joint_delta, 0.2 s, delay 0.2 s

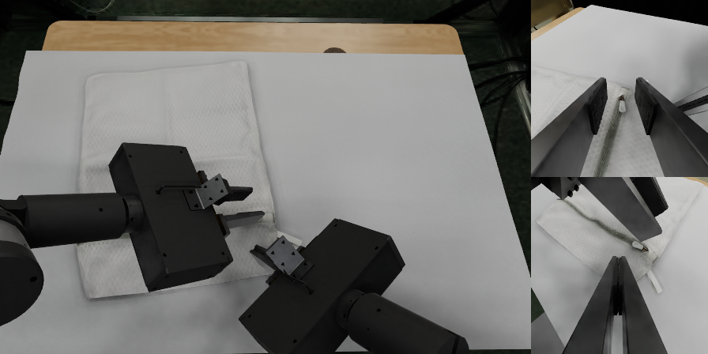R joints 141 -99 13 74 22 -58 -142, 470 47 62, 50 50 -71, 70 -71 0, 0. L joints -119 -90 129 -81 -44 58 31, 536 68 71, 31 -72 -62, -92 -40 1, 29. Camera 335 61 571, 44 -3 -90, -2 -100 3

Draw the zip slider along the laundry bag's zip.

R500497499488502511499500 L501496501512500493509501
